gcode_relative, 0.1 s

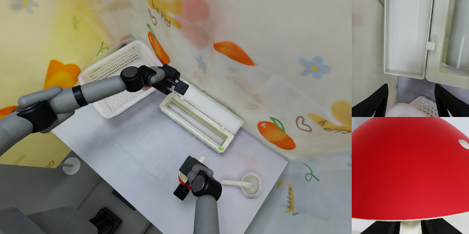R 419 -247 98, 20 1 -98, 0 100 1, 21. L 644 21 146, 33 -26 -91, -94 -4 -33, 54. Camera 347 -201 897, 24 17 -96, 58 -82 0

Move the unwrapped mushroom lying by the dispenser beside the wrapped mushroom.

T1 G91 G1 X-2.6 Y-13.9 Z1.1 A-0.2 B0.1 C-2.8 S0.0
T2 G91 G1 X0.0 Y0.0 Z0.0 A0.0 B0.0 C0.0 S55.3
